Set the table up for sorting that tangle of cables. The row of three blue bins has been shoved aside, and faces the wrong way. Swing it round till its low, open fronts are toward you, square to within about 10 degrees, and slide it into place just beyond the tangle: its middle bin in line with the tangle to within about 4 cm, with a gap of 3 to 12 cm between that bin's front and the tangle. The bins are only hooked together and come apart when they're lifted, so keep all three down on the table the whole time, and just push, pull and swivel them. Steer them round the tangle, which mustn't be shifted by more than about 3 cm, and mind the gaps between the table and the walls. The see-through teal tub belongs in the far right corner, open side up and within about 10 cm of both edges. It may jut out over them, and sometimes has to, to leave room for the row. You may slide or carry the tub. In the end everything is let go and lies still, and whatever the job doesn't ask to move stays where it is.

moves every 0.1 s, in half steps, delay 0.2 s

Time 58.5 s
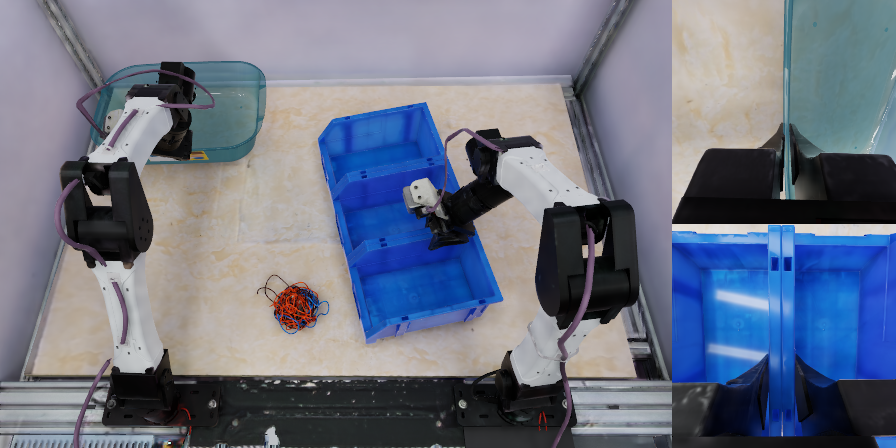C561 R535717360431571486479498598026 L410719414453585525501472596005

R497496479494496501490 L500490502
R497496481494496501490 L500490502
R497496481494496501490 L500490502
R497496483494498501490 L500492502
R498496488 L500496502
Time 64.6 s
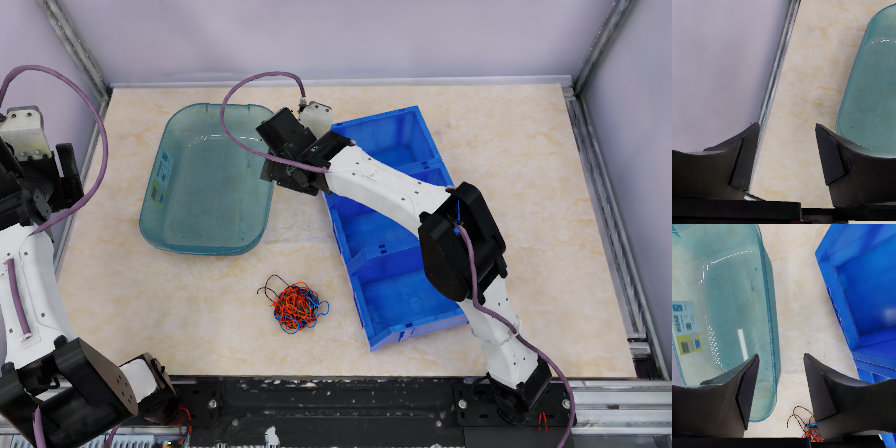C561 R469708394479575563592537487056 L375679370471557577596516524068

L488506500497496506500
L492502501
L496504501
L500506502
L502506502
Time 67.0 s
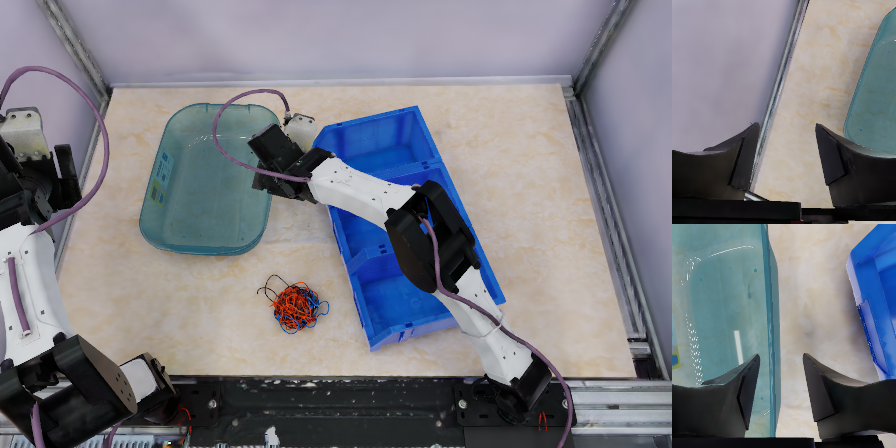C561 R461724401477573565593536493051 L373679370467556576594520526068

R489502508508504501491
R489500508508504501500
R489502508508502501500
R491504505506502501500
R492506501504502501465
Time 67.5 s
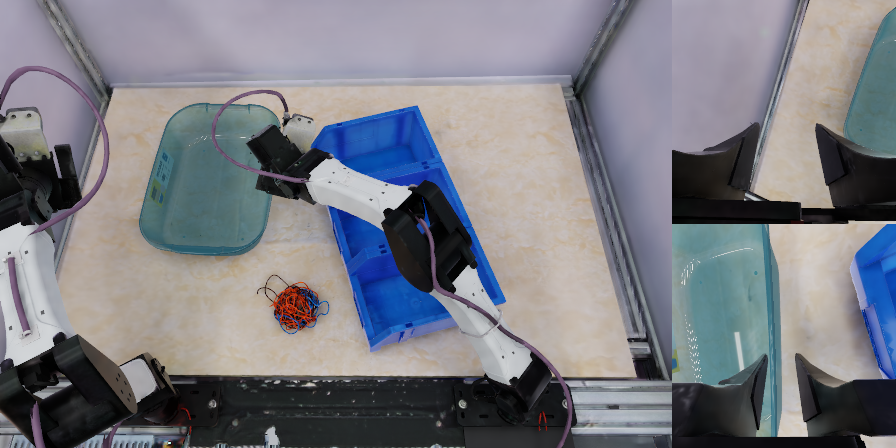C561 R461725403477571566593536493035 L373679370467556576594520526068

R496504499502500500465
R500504498500500500478
hold
hold
hold
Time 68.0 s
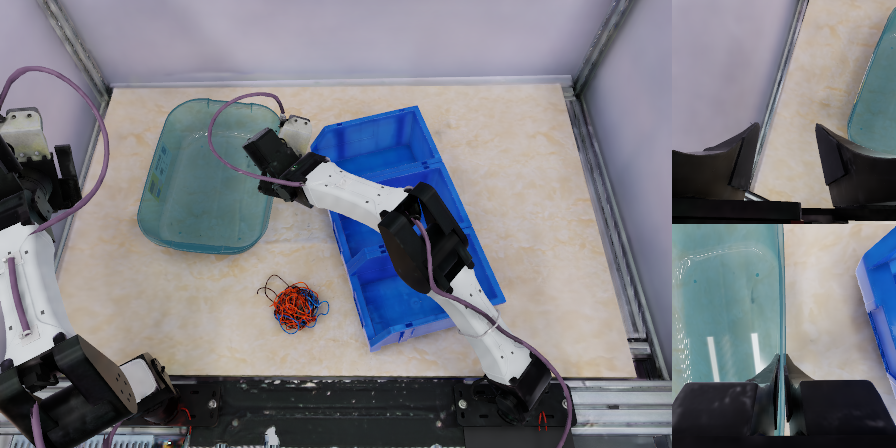C561 R459725403478570568593536494005 L373680370467557575594520526068

R502490500
R502480500
R502456500
R502432500
R500422500
R497416504
R495428505503502507496
R495444503503502507496
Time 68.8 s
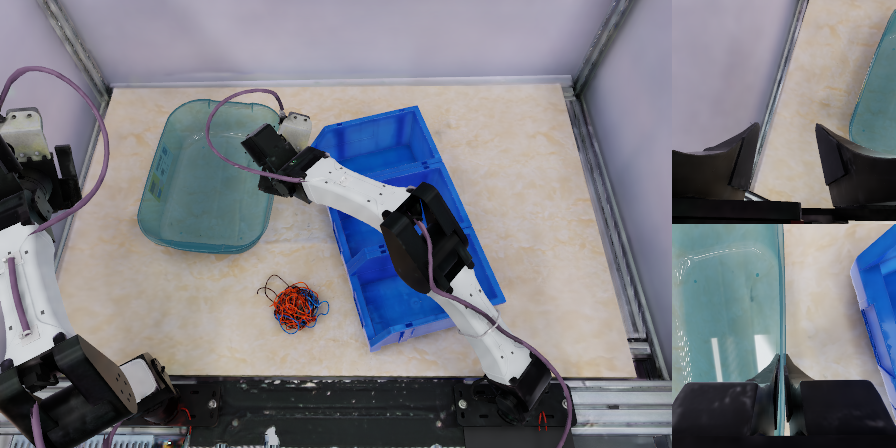C561 R460722402479572566594534493005 L373680370467557575594520526068

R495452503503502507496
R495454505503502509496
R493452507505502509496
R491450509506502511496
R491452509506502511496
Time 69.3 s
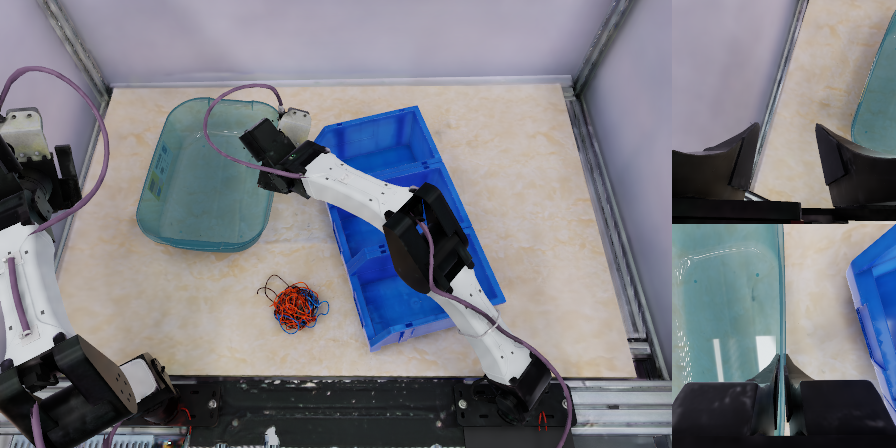C561 R461720402480573565595532493005 L373680370467557575594520526068

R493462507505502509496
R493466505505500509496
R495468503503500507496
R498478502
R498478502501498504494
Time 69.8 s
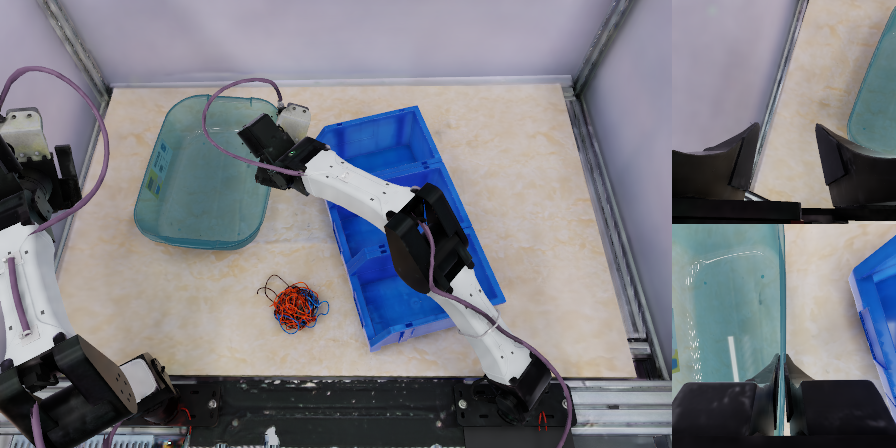C561 R460717403479572567593535492006 L373680370467557575594520526068

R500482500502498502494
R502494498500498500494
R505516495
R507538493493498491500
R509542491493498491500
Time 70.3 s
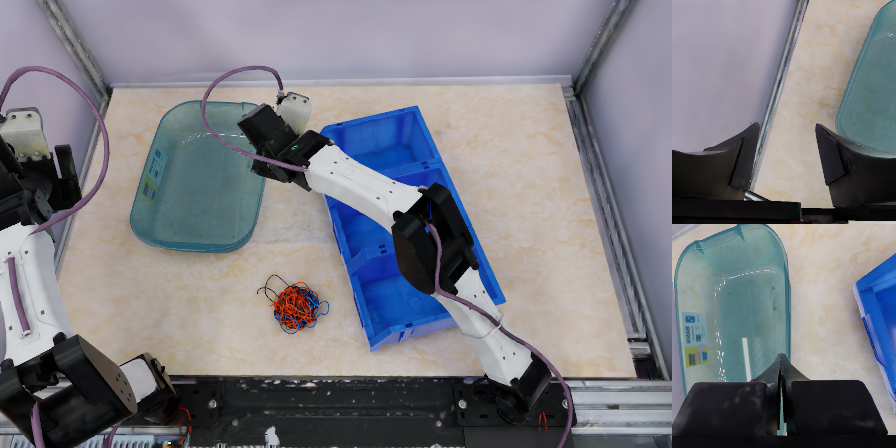C561 R458709404475567570591541493000 L373680370467557575594520526068

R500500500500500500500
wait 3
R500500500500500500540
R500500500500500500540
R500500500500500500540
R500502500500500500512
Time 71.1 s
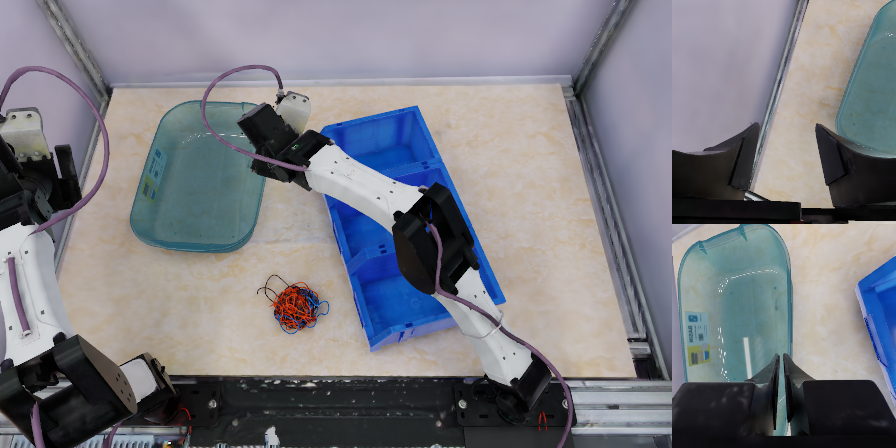C561 R458709404475567570591541494038 L373680370467557575594520526068

R500500500500500500508
hold
hold
hold
hold
